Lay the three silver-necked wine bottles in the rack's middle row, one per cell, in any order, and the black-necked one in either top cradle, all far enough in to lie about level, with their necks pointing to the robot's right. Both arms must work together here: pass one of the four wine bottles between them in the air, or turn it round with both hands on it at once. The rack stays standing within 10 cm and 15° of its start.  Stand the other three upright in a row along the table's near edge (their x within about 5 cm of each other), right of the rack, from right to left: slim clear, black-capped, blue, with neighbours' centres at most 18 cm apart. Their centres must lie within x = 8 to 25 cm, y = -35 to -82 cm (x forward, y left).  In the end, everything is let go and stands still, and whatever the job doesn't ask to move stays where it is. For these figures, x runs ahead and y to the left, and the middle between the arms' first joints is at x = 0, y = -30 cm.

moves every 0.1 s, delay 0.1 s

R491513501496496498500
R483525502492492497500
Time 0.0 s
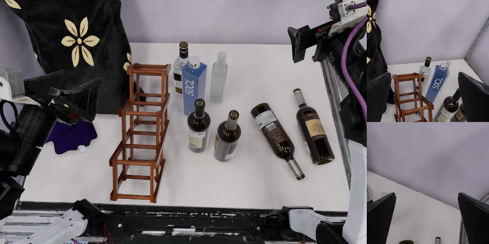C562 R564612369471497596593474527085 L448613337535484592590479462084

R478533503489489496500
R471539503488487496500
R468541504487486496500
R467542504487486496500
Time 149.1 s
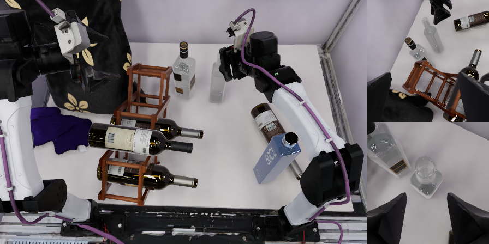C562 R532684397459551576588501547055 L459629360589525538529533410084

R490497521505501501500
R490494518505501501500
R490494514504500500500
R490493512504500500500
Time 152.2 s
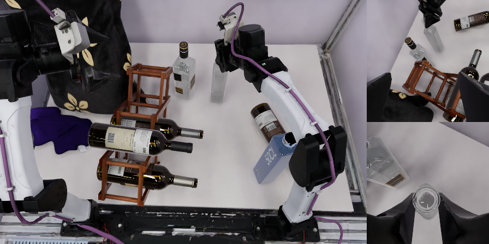C562 R527684407459551576588500547030 L459629360589525538529533410084

R514430493513503506490
R530437480509506506490
R537440472507508506490
R534441477509507506490
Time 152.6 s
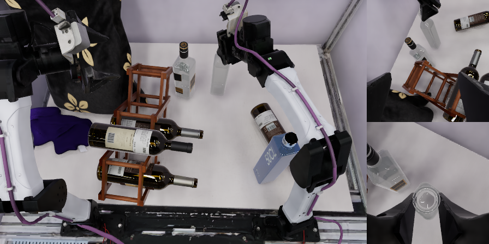C562 R529676406460548578589500546030 L459629360589525538529533410084

R536438475510508507490
R535443473510507507490
R527456477508505506490
R531461474506506506490
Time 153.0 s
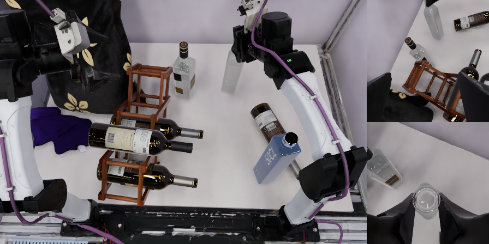C562 R539667400465546582592500539030 L459629360589525538529533410084

R533461472506506506490
R537460468506507506490
R529461472507505505490
R529461471508505505490
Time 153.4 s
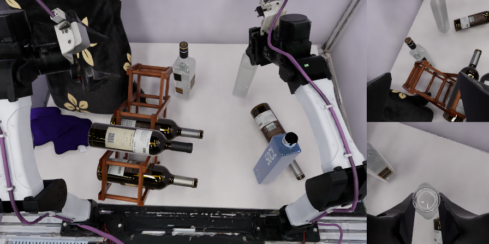C562 R549663395471547584595500532030 L459629360589525538529533410084

R529464470508505505490
R535468468507506505490
R529471473507505505490
R529471473508505504490
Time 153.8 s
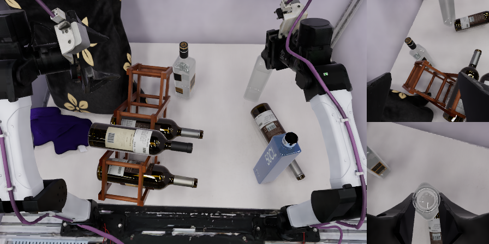C562 R559659388476546586597501526030 L459629360589525538529533410084

R528472472508504504490
R533475469507505503490
R526476473507503503490
R526478473507504502490
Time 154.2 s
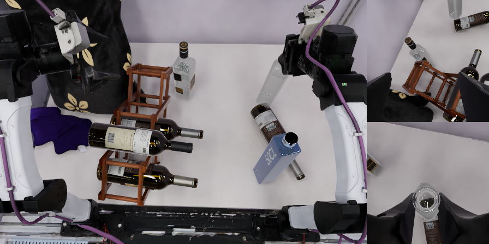C562 R569657381483546587598502518030 L459629360589525538529533410084

R525481472507503501490
R531485469506504501490
R524484474507503500490
R524485473507504499490
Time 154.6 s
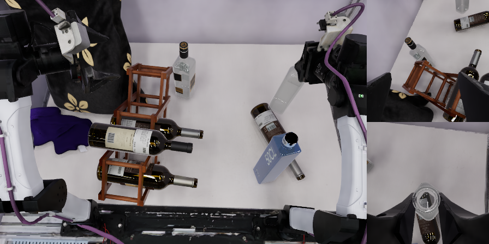C562 R579657374489546588599503511030 L459629360589525538529533410084

R522487474507503499490
R528491471506504500490
R523490476506503500490
R522491476506503498490
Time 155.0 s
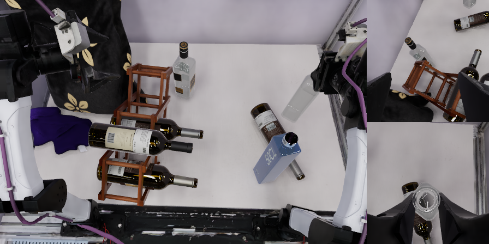C562 R591658366499547588600502500030 L459629360589525538529533410084

R519493476506502498490
R524497472506503499490
R519494476506503499490
R519495477506503497490
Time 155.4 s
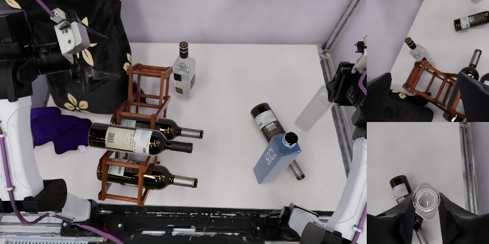C562 R599660360504547588600502494030 L459629360589525538529533410084

R517496478506502497490
R522500474505503498490
R518497479505503497490
R517498479505503496490
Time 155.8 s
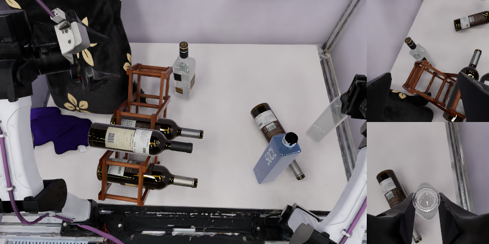C562 R608663352513548587599501485030 L459629360589525538529533410084

R515500479505502497490
R521503475505504497490
R517498480505503497490
R515500481505502496490
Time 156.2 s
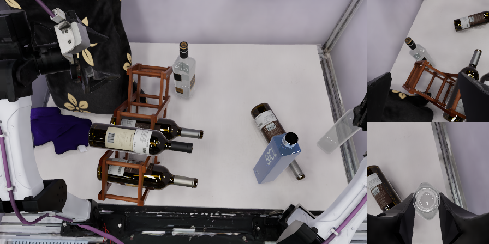C562 R616667345521550584597500476030 L459629360589525538529533410084

R514502482505501496490
R518506478505503497490
R521510478506504495490
R518512482506503494490
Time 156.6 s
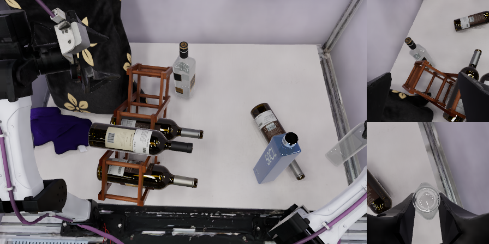C562 R623673337528551581595500467030 L459629360589525538529533410084

R507505492507499494490
R501502501508496493490
R498501507509494492490
R497498508509494492490
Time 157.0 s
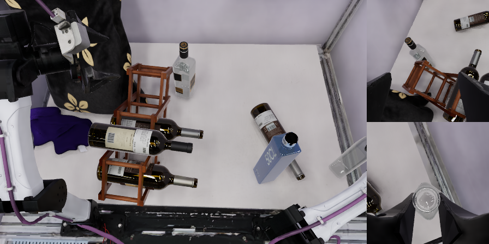C562 R627681332532553579593499462030 L459629360589525538529533410084

R497497507508495494490
R498495507508495494490
R498494506507495495490
R496495505506496496490
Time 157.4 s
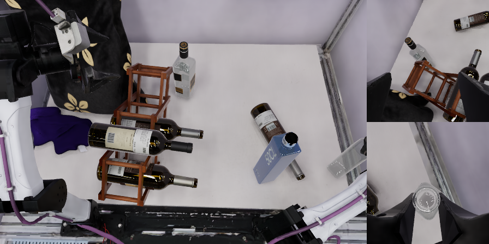C562 R627685332532552579593499463030 L459629360589525538529533410084

R495495503505497498490
R495496502505497499490
R494496502504497499490
R494496502504497500490
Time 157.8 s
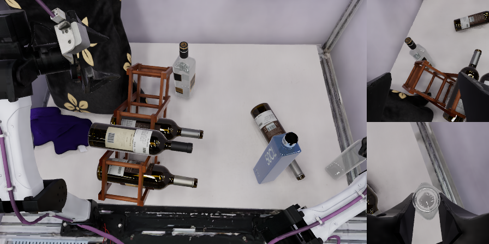C562 R627687332531552579593500464030 L459629360589525538529533410084

R494498501503498500490
R493501500502498501490
R493501500502498502490
R493501500502498502490
R493501500502498501490
R493501500502498501490
R493501500502498502490
R493501500502498502540
R494501501502498502540
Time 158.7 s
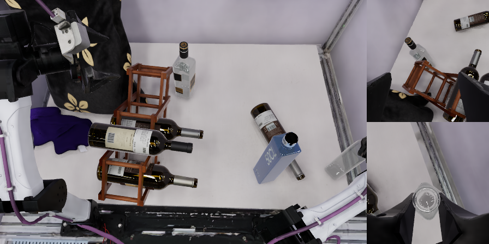C562 R626688332531552580593500464031 L459629360589525538529533410084

R495501501502498502540
R498503499501500502507
R500504499
R501504499
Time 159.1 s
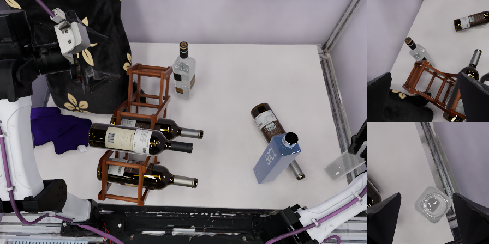C562 R625687332529550582594501466072 L459629360589525538529533410084

R501502499
R501502499
hold
hold
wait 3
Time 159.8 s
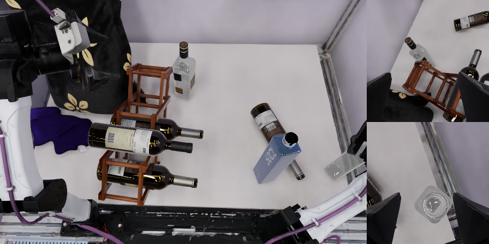C562 R625688332528550582594502466072 L459629360589525538529533410084

R491494491498498502500
R481488482497495505500
R478486480497494505500
R480470481498493502500
R482463483498493500500
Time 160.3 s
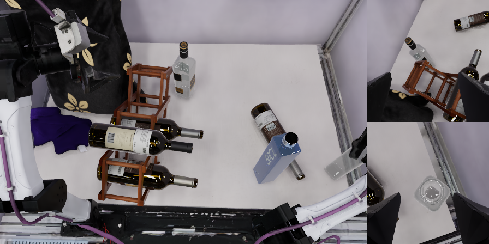C562 R623686327528553580593504465072 L459629360589525538529533410084

R486465502495490499500
R489474522492487499500
R489490526491488501500
R484501528490487502500
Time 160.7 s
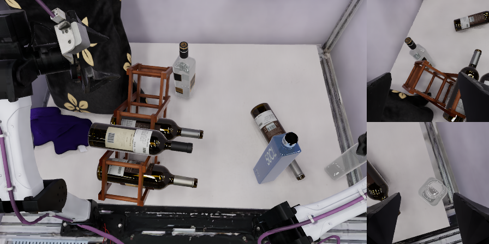C562 R621674329523554581596500473072 L459629360589525538529533410084

R482507525490488502500
R479503523492488501500
R474506526492485501513
R474512524492486502513
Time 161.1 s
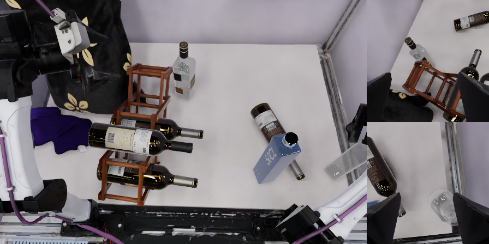C562 R616677338509562578599501488073 L459629360589525538529533410084

R474514522492486502510
R473520519493485501500
R474525516493485501500
R474529513493484501500
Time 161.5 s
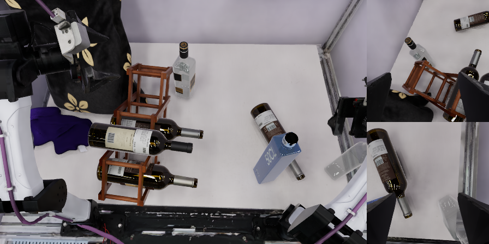C562 R609682346495567574600504503084 L459629360589525538529533410084

R474535510493484502500
R475538506493484503500
R474540504493483504500
R480527503496487503500
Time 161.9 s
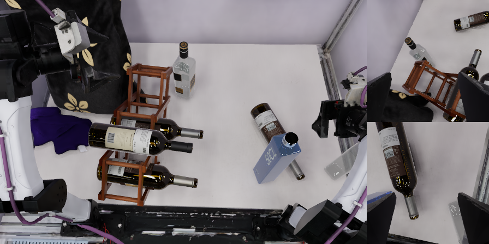C562 R601694348483572567598509515084 L459629360589525538529533410084

R481527502497487504500
R480530500497487505500
R476537499495485506500
R474541499494485507500
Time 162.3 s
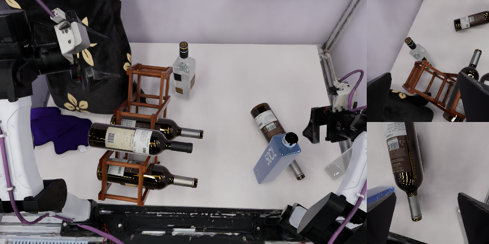C562 R597703347475575561596514523084 L459629360589525538529533410084

R476537500495486506500
R479530501497488505500
R482524502498490504500
R485514503499492503500
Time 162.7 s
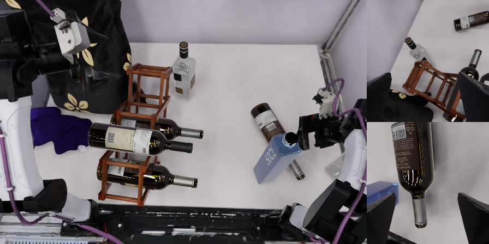C562 R592717346465578552593522530084 L459629360589525538529533410084

R486512501499493504500
R486510500498494504500
R485511498497494504500
R484511498496495504500
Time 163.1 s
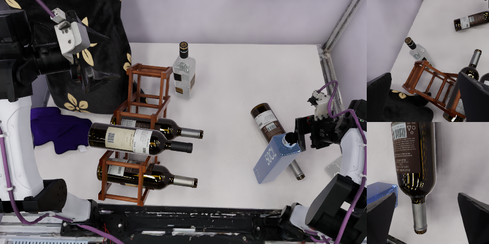C562 R591720347463578550592523532084 L459629360589525538529533410084

R485509498497495504500
R486509497496496504500
R487509496496497504500
R487509496496497504500
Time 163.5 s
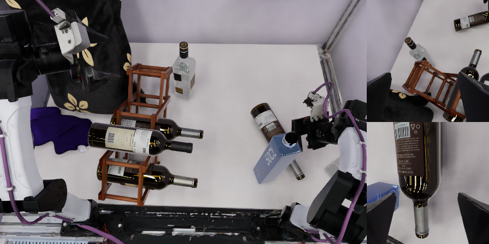C562 R589722347461579547591525533084 L459629360589525538529533410084

R488506496496497504500
R490504497497497503500
R491502497498498503500
R492501497498498503500
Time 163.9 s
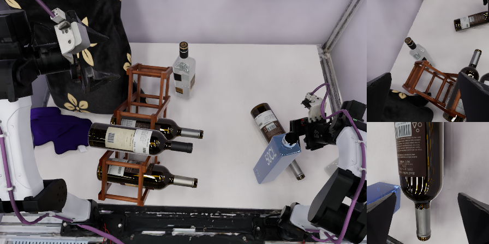C562 R588724347460579546590526533084 L459629360589525538529533410084

R491501497498498503500
R491501497498497503500
R492501497498498503500
R493500497498498503500
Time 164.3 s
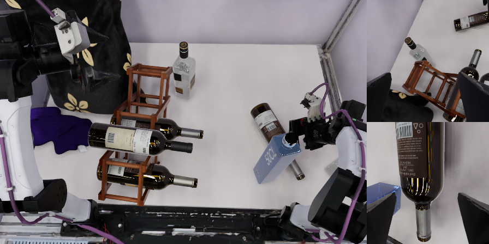C562 R587724347459579546590527534084 L459629360589525538529533410084

R495500497
R496499497
R498499499
hold
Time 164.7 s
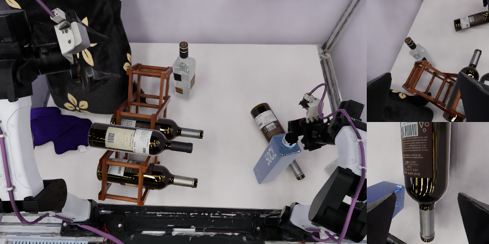C562 R586724346457579544589529534084 L459629360589525538529533410084

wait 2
R501499501
R501498502
R501499502
R501499501
R501499502
R501499501
R499506512503501497500
R497513523506503496500
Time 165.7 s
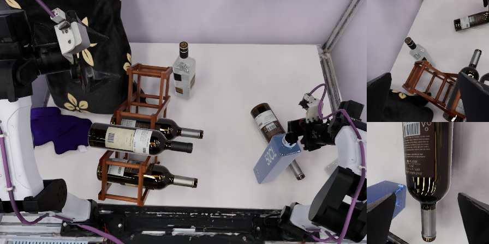C562 R585724346456579543589530534084 L459629360589525538529533410084

R498513522505503496500
R499519516502504497500
R500520512500505498500
R498522510500504498500
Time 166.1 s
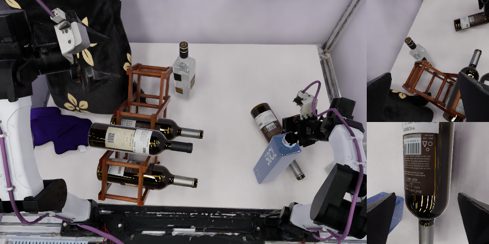C562 R583727351457577547589527537084 L459629360589525538529533410084

R496523509499504498500
R497521509499504497500
R499519509500504497500
R501516507500504497500
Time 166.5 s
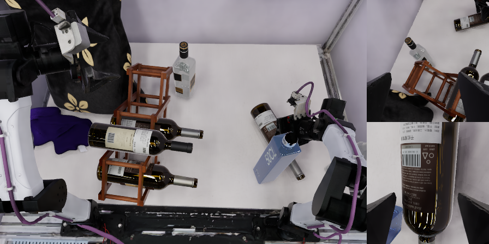C562 R580732354456577546588528538084 L459629360589525538529533410084

R502515504499504497500
R502514503499504498500
R500514501498503498500
R499515499498503498500
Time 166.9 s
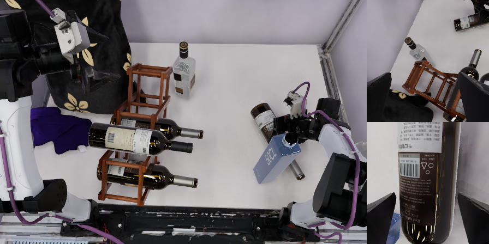C562 R578735356456577546588528538084 L459629360589525538529533410084

R500513498497502498500
R502510497498502498500
R504508498498503498500
R505507498499503498500
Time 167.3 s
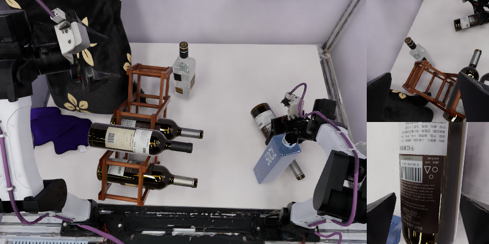C562 R577736355455577545588529538084 L459629360589525538529533410084

R505506498499503498500
R505506498499503498500
R504506498499503498500
R504504499499502498500
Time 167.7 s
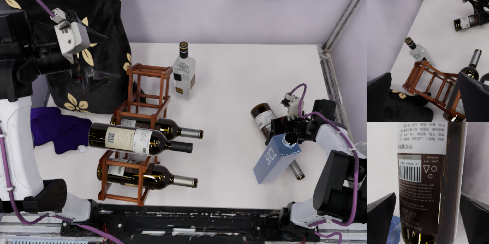C562 R577737355456578545588528537084 L459629360589525538529533410084

R503502500499502499460
R502500501500501499460
R501500500500501500460
R501500500500500500460
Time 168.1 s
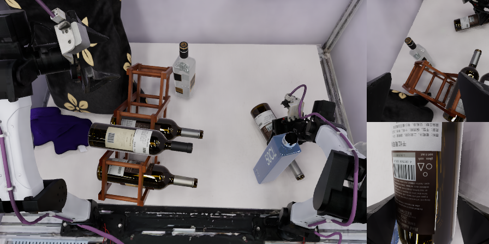C562 R578738355458579545589528536074 L459629360589525538529533410084

R501500500500500500460
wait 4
R500485505502499500490 L500500501
R501471510504499501490 L499499502501500501500
R501466511505499501490
R499453516509497500490 L501499500507501503500
